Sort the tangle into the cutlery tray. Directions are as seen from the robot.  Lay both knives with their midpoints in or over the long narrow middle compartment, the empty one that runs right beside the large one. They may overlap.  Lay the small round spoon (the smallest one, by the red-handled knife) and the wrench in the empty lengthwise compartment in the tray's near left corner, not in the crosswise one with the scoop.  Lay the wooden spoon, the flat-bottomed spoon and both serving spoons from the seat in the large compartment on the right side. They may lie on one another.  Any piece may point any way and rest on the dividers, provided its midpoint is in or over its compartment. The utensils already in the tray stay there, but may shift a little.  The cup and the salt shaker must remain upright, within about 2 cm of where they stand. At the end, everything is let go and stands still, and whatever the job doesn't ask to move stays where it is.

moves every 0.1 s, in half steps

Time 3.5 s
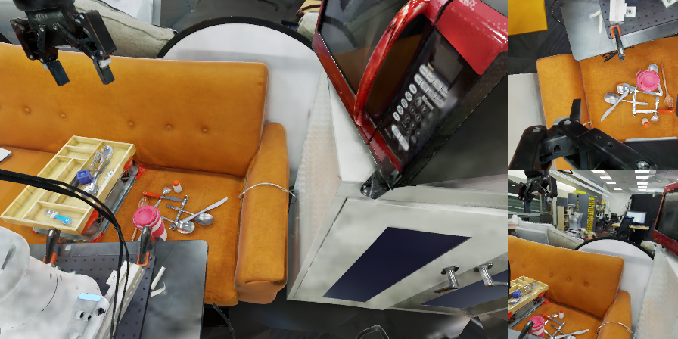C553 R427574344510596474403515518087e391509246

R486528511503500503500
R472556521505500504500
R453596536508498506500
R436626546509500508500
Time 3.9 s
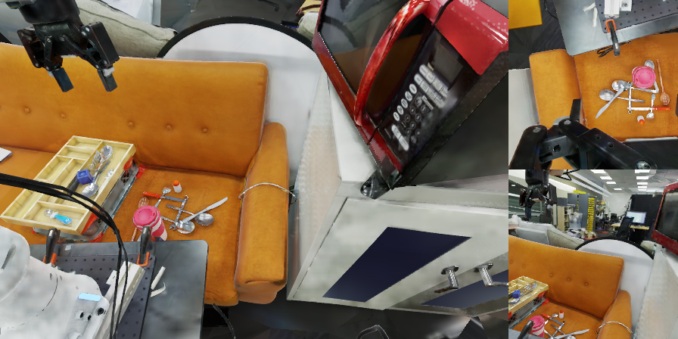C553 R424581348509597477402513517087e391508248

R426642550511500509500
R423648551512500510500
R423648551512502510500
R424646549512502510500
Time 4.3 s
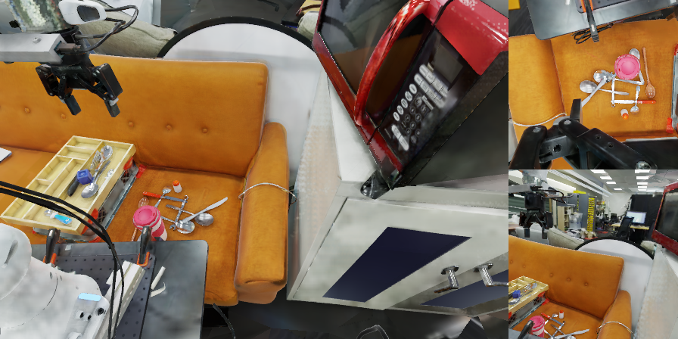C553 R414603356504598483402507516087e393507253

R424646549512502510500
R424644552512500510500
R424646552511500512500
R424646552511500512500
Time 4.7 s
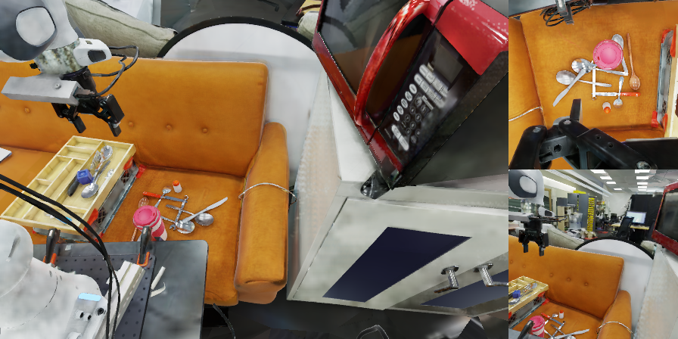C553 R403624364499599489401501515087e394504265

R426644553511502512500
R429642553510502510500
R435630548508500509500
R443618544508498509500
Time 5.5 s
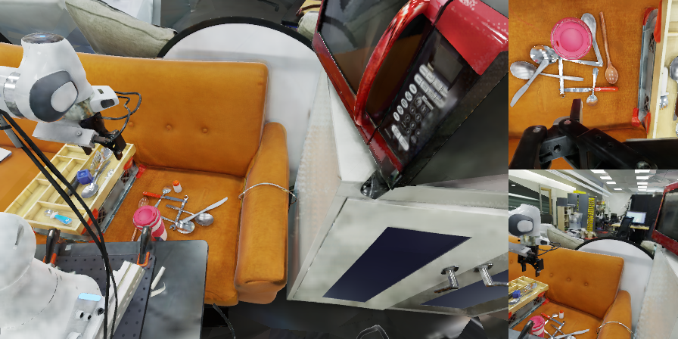C553 R389656374492600496401493515087e392506296

R490504518
R493496515
R493496512
R494496508
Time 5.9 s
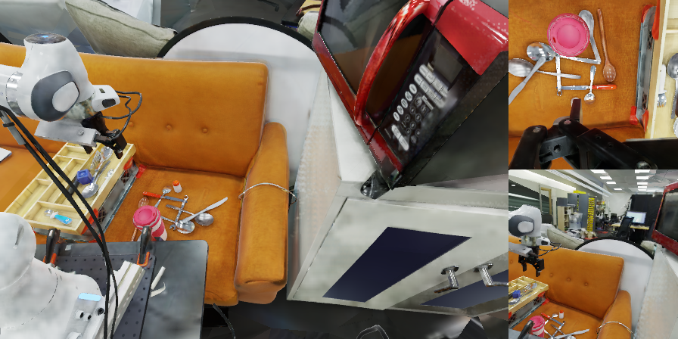C553 R388656375491600497401492514087e392507297

R496500502
hold
hold
hold
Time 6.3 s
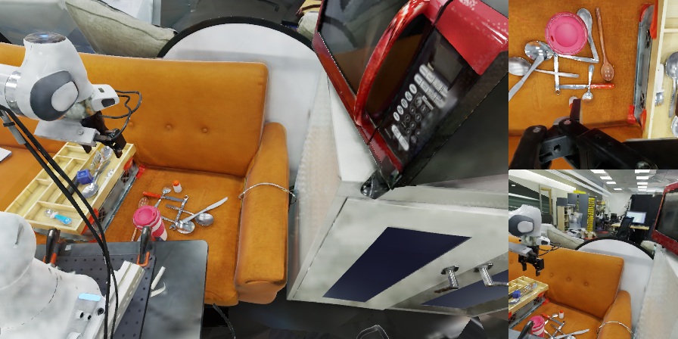C553 R388656376491600498401491514087e392507298

hold
R497534497501498496495
R491568498499496492495
R485614493499494486488
R479648491498494483492
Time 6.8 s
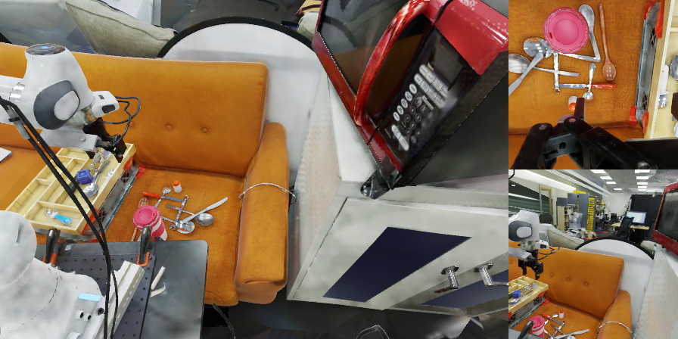C553 R386664376494600499401494511078e390510306

R478670489496494479485
R475680493496494479492
R477682499498494477486
R482684509498494477493
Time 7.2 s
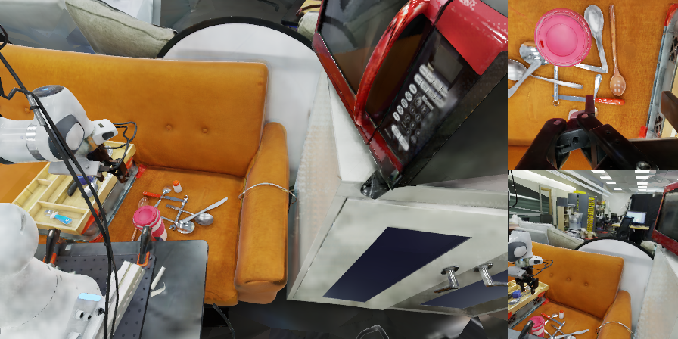C553 R381688373503600498400503507062e381524326

R486684511499494476486
R486684514501494477492
R486684514501494477486
R486684511503494477492
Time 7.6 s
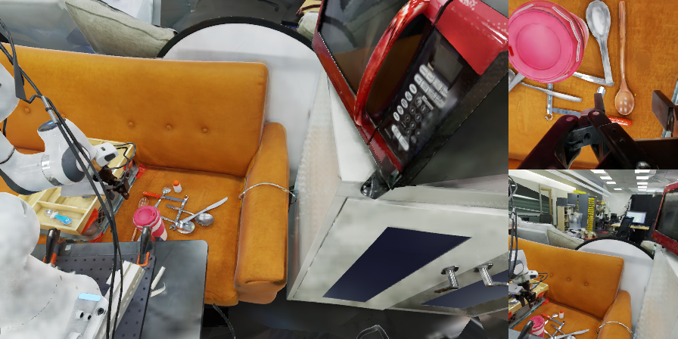C553 R378710372512599497401512503050e367543339

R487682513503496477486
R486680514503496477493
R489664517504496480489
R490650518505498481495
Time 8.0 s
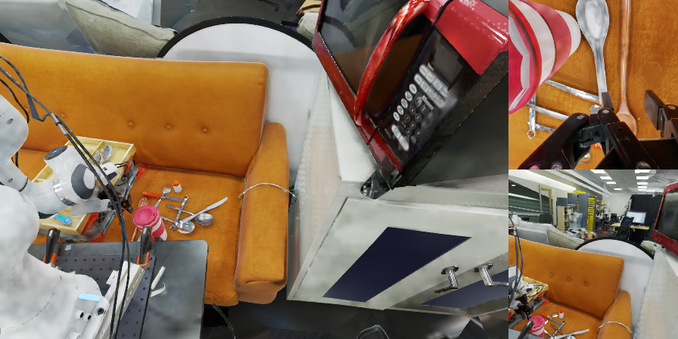C553 R375737371523597498403523499034e351570343

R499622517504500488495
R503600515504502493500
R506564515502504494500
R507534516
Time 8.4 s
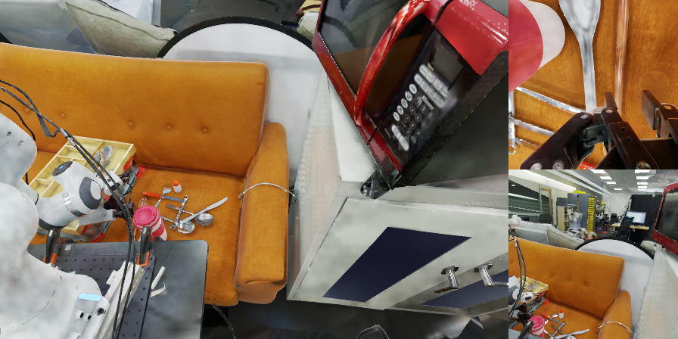C553 R374752372527596500404527498031e346585342

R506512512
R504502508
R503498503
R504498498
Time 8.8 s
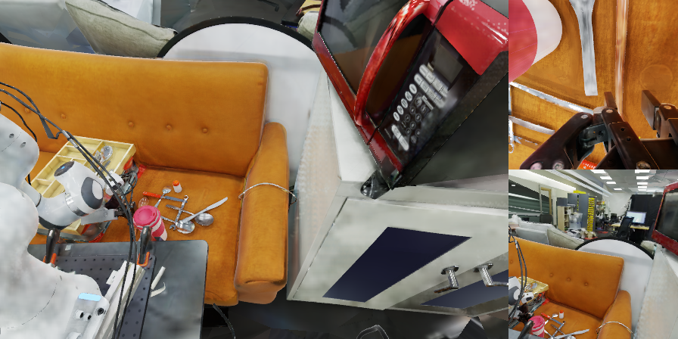C553 R374753374527596501404527499031e346587342

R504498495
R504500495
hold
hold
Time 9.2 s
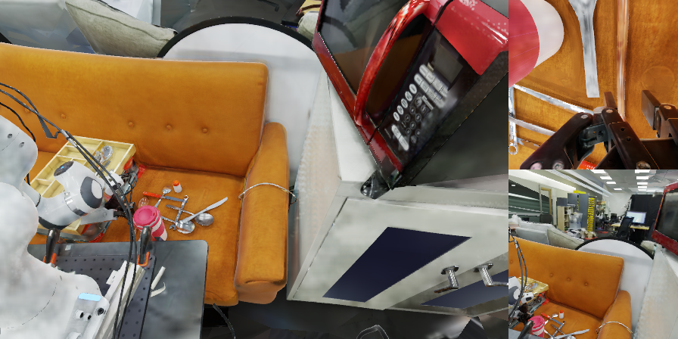C553 R375753373528596500404528500031e346587341

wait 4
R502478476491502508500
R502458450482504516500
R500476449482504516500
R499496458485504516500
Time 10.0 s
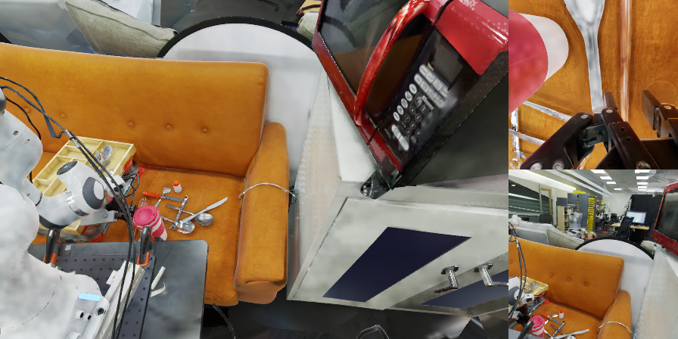C553 R376752369525597495403525501031e350585344

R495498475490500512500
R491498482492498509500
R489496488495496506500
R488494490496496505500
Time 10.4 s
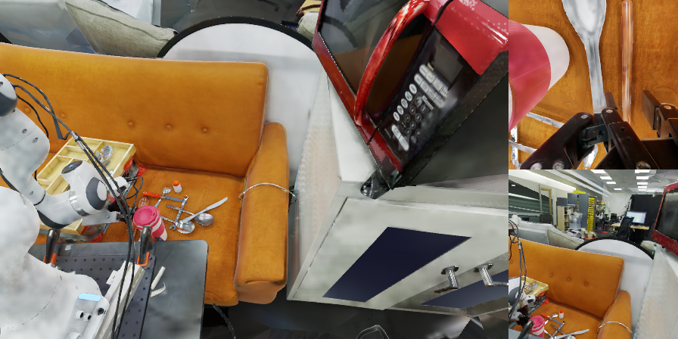C553 R376753367523597492403523502031e354585346

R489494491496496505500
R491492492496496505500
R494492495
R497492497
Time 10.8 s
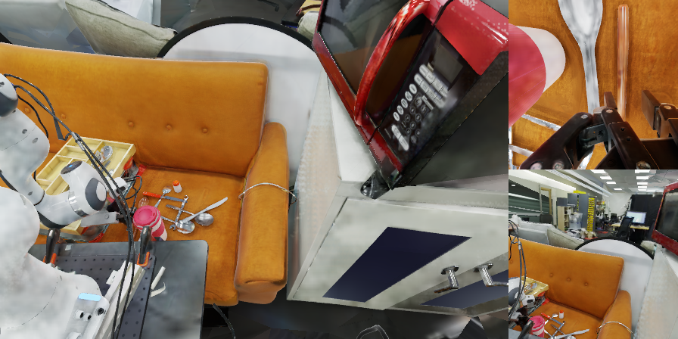C553 R375753367522597491402522500031e354585346

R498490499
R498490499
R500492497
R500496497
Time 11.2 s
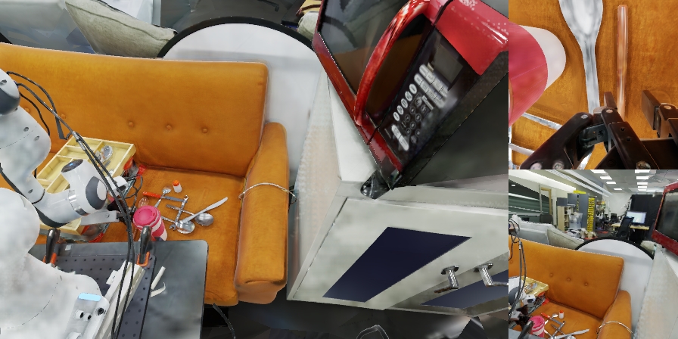C553 R375752367521597491402521500031e355583347

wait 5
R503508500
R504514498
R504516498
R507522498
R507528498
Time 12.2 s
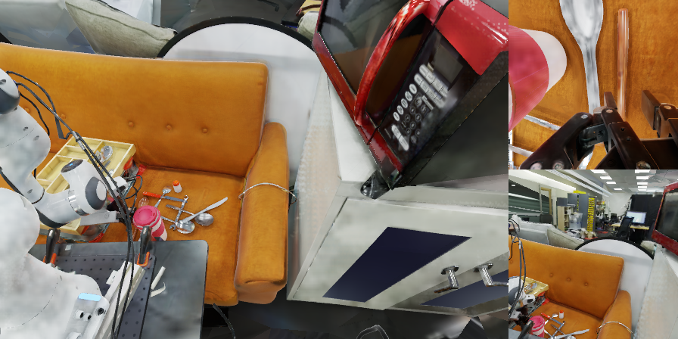C553 R375752366521597490402521500031e355583347

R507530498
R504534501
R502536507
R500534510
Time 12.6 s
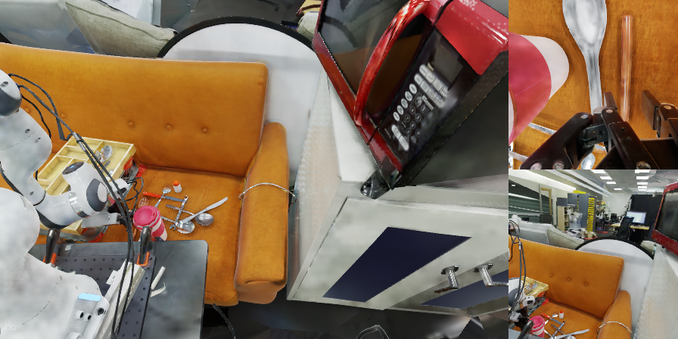C553 R376754364521597489402521500031e355585347

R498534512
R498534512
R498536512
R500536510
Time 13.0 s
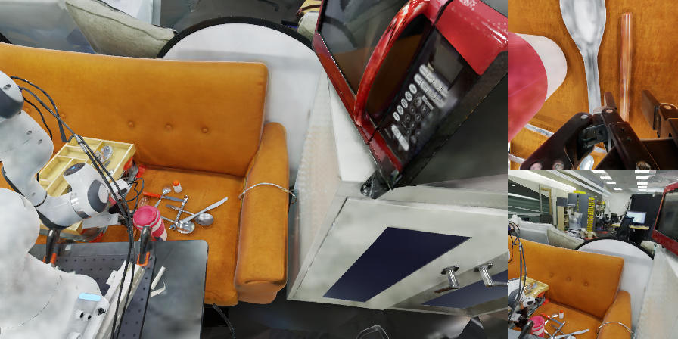C553 R376755364521597490402521499031e355586347

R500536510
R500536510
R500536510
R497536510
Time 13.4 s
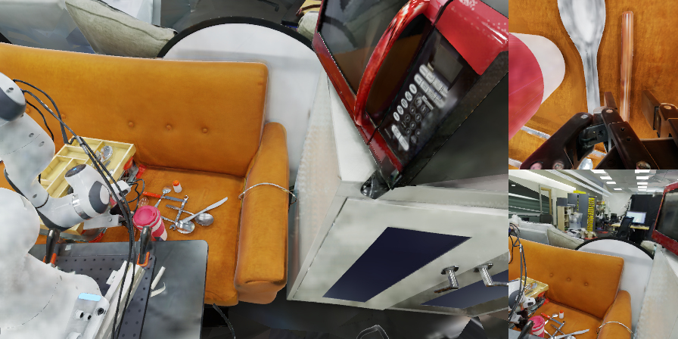C553 R376757365521597490402521499031e355588347

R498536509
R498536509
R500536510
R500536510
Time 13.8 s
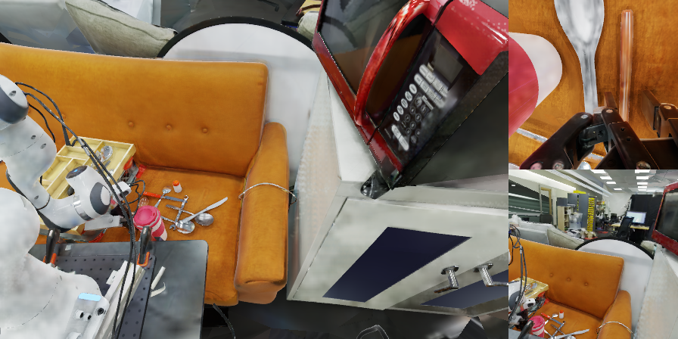C553 R376759365521597490402521499031e355590347

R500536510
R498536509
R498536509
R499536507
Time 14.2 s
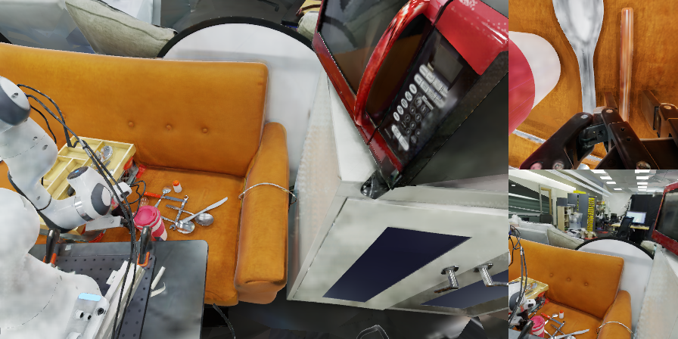C553 R376760365521597490402521499031e356591347

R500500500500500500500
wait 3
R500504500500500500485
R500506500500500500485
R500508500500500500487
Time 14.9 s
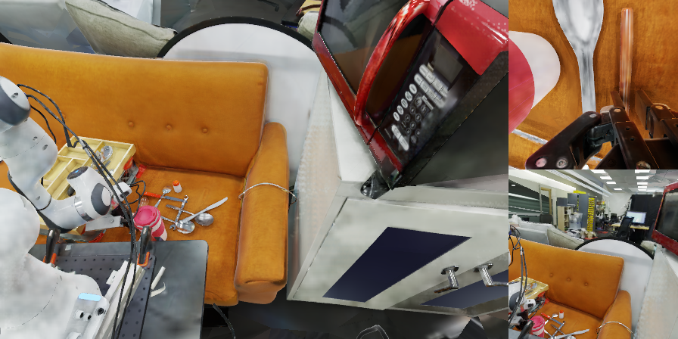C553 R376760365521597490402521498017e356591347

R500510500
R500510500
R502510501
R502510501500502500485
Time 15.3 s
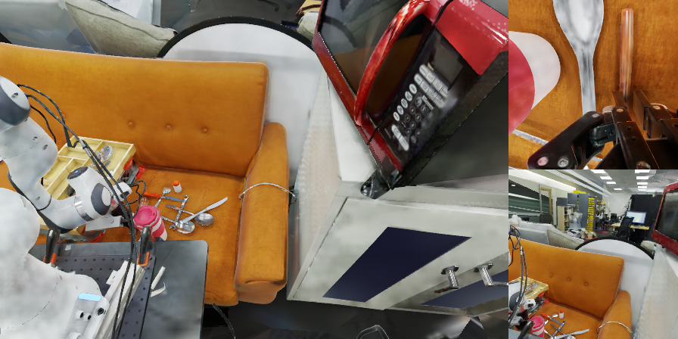C553 R376760365521597490402521498015e356591347

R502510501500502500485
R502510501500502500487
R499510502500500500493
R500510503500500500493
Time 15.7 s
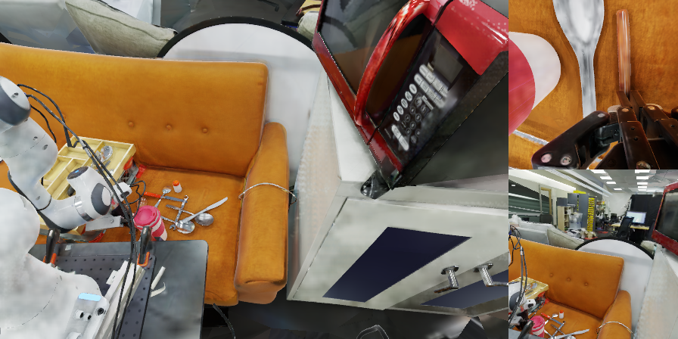C553 R376760365521597489402521498008e356590347

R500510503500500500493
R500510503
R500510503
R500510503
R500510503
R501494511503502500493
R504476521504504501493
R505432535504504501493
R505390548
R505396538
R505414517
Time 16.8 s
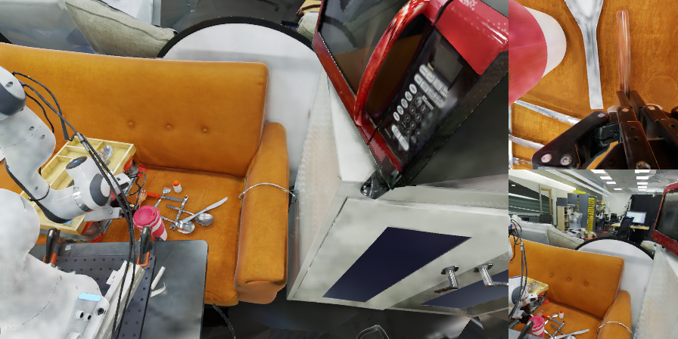C553 R376752372520598492402521501008e357584348

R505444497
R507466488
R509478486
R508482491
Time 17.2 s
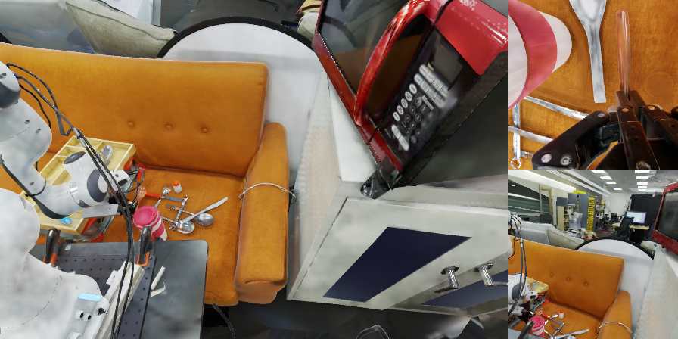C553 R377748371520597490402521501008e357580348

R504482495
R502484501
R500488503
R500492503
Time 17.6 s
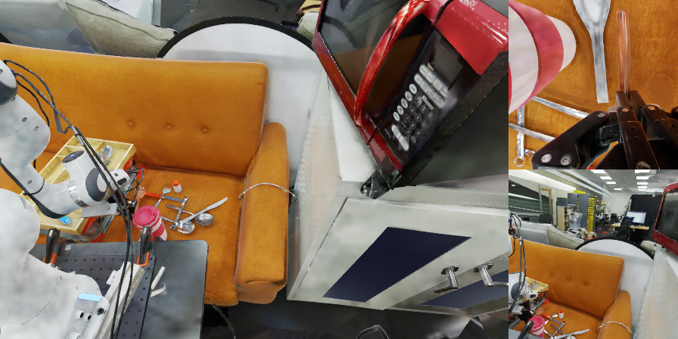C553 R377746370520597490402521501008e358578348

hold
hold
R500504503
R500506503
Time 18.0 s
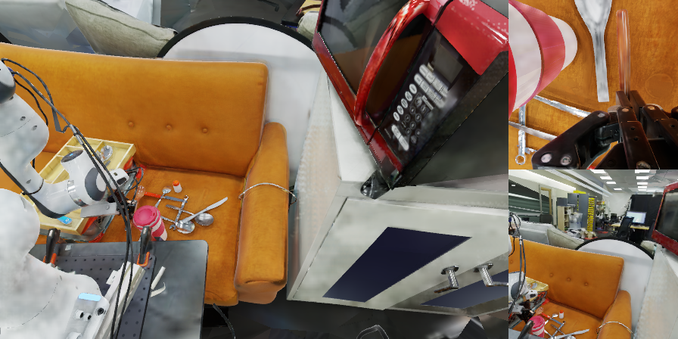C553 R377746370521597490402521500008e357577348

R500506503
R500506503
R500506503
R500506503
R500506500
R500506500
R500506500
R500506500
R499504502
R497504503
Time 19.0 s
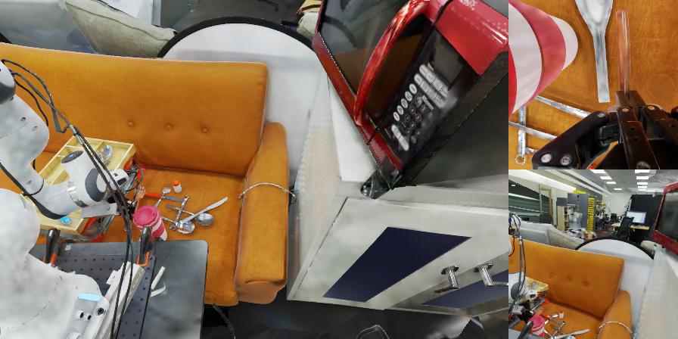C553 R377746370521597491402521500008e357578348

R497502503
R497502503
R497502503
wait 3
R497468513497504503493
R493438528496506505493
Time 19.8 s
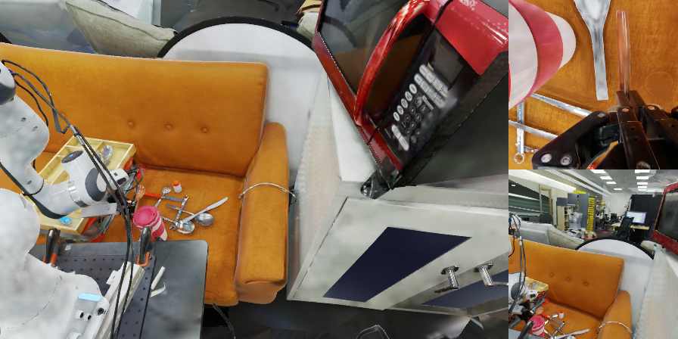C553 R377746372521597492402521501008e357576347

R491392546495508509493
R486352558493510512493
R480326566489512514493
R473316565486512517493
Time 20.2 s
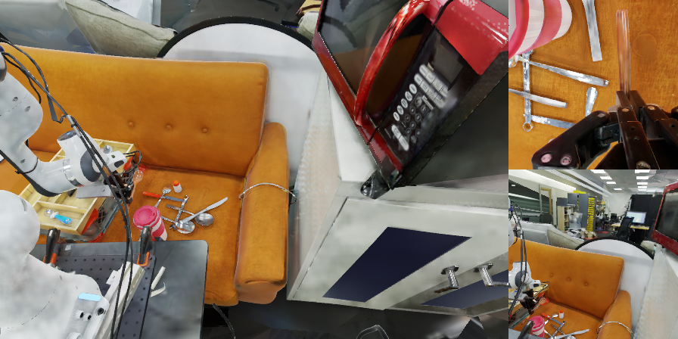C553 R374731384517598491402518507008e362565347

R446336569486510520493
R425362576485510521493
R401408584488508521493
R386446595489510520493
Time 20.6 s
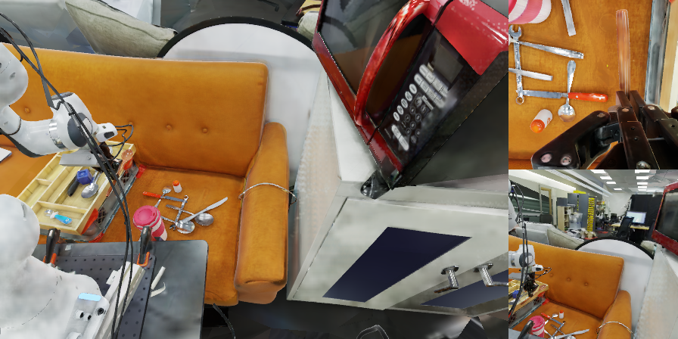C553 R363712398508599486401510512008e367552345

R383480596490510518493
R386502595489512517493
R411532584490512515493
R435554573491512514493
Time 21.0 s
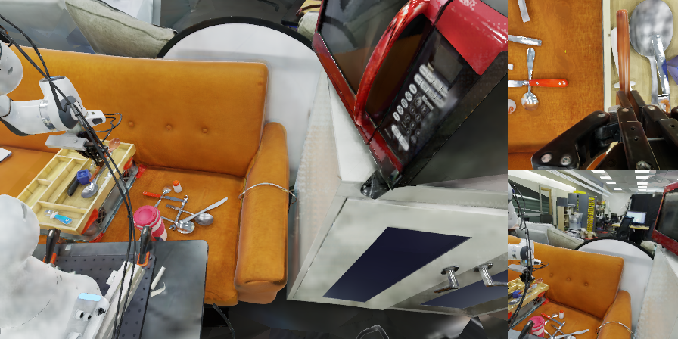C553 R347710410502599483401504516008e366557346

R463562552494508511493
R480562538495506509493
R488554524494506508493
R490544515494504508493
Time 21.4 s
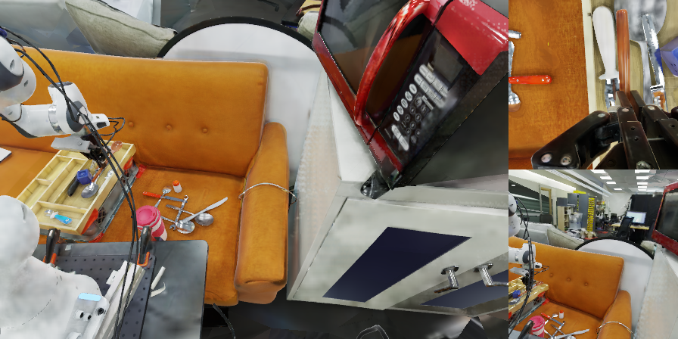C553 R344718415500598483402503517008e366567350

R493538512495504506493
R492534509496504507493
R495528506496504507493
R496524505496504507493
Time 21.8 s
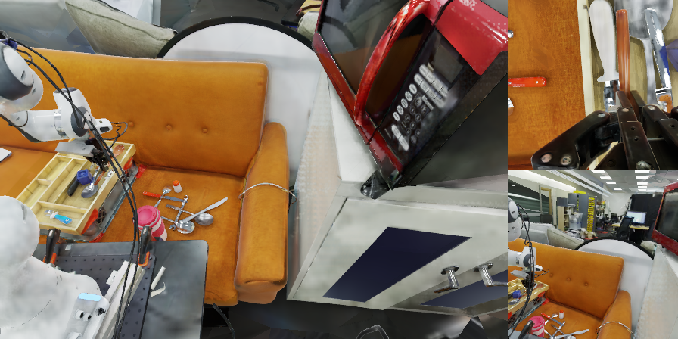C553 R343725415499598482402503518007e366574351

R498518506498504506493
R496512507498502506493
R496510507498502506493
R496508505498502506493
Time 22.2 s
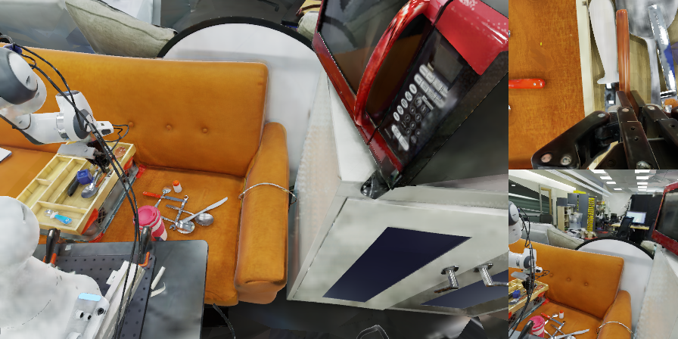C553 R343728415499598481402503518007e366576351

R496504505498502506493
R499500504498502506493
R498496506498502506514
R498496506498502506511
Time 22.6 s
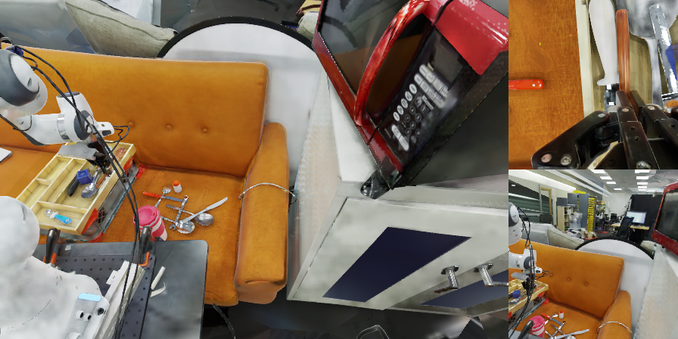C553 R343729415499598481402503518012e366577351

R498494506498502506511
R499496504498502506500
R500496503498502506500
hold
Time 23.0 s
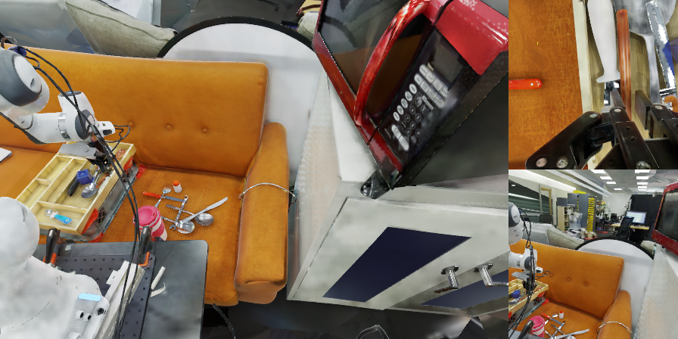C553 R343728416497598481402501520019e367577352

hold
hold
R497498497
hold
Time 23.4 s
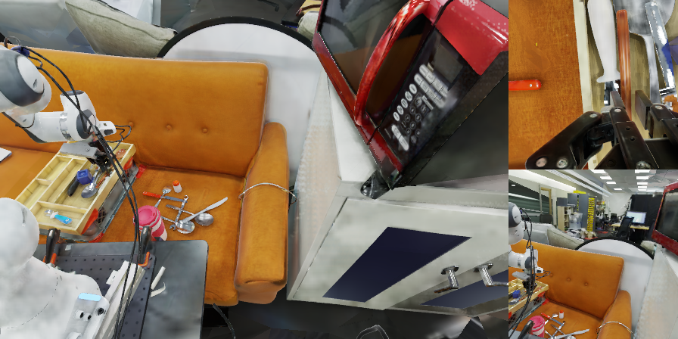C553 R343728416496598481402500519019e368577352

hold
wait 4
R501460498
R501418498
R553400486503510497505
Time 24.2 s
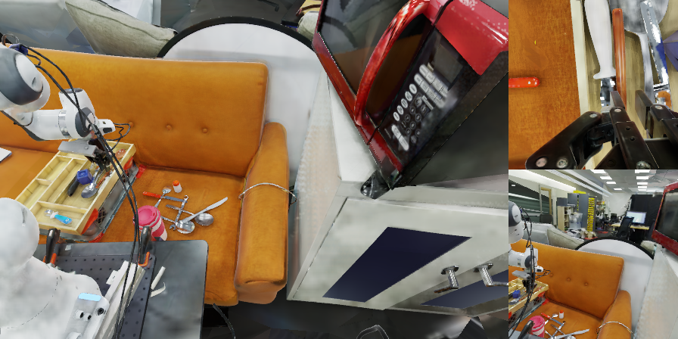C553 R342725417496598481402499519019e369575352

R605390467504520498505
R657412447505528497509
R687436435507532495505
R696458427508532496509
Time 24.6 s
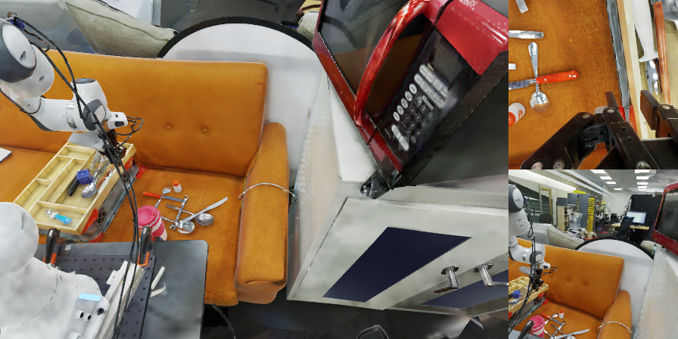C553 R363715415495599484405500532029e376562351

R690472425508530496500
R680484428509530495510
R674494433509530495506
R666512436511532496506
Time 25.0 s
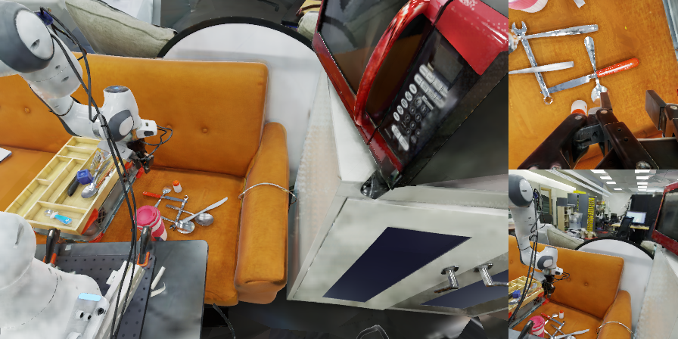C553 R391716407494599487412501547039e389556351

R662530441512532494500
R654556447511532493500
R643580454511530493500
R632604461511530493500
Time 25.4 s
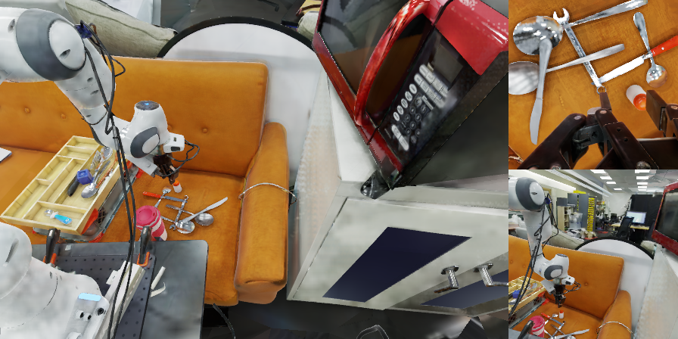C553 R416724398495600492421501561040e402560352

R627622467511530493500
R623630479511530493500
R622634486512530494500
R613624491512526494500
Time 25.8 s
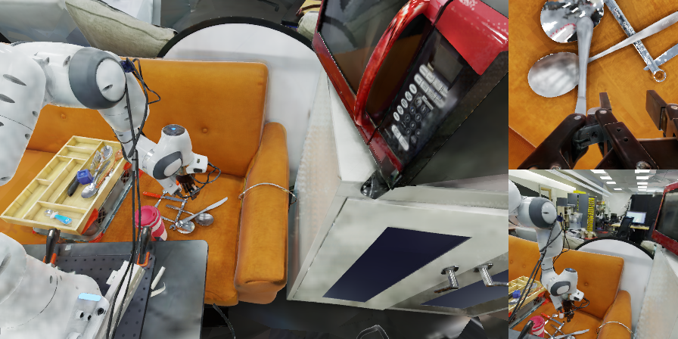C553 R436741391498600494432503573040e414575353

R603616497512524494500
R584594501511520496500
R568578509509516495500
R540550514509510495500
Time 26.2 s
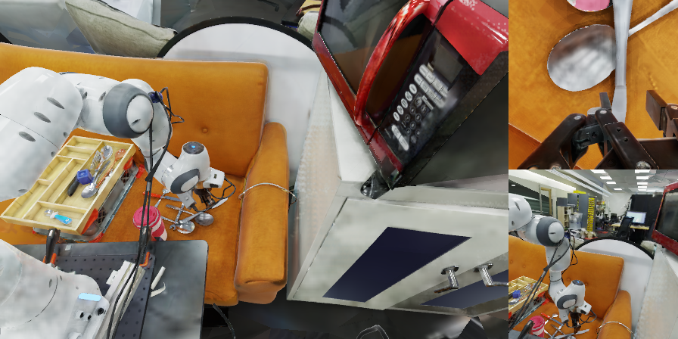C553 R449754388499600496439502579040e422588351

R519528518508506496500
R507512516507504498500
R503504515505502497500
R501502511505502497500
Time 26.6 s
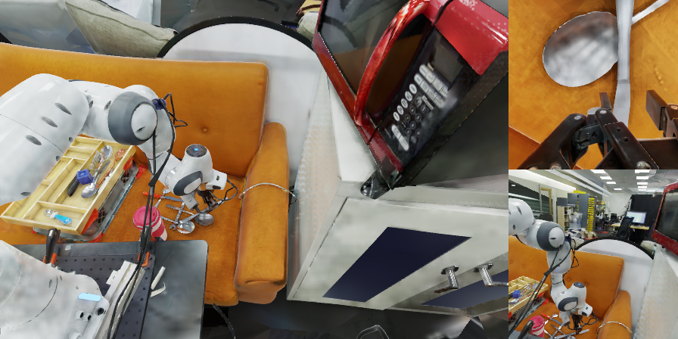C553 R450756390499600498440501580040e423592351

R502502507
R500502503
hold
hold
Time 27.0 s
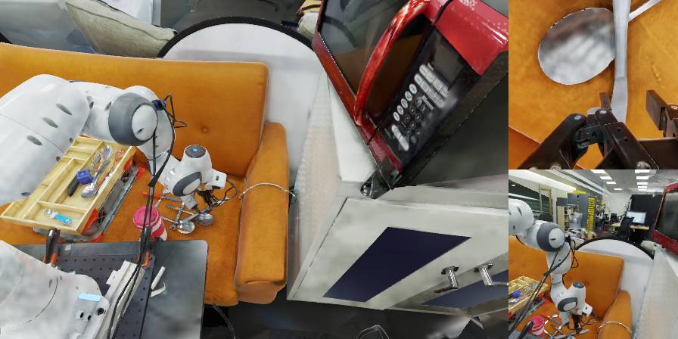C553 R450757391500600500441500580040e423592351

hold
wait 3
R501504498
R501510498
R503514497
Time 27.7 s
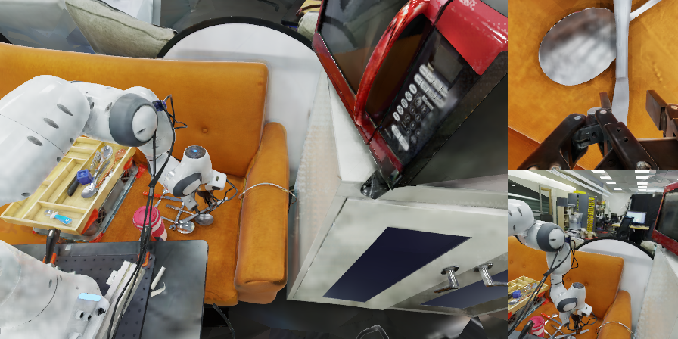C553 R451757390500600500441500581040e423593350

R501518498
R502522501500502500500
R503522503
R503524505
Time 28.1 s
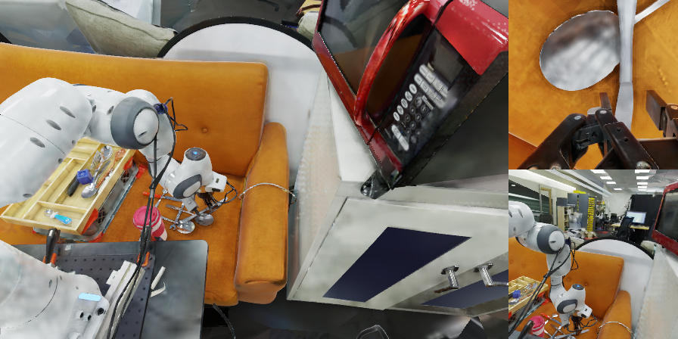C553 R451759389500600499442501581040e423595350

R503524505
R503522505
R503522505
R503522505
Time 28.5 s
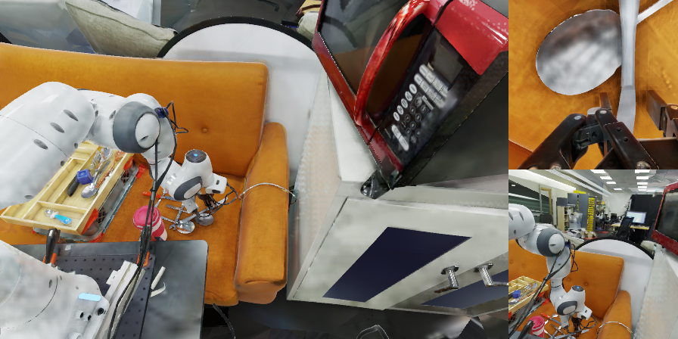C553 R451762390500600500442500581040e423597350

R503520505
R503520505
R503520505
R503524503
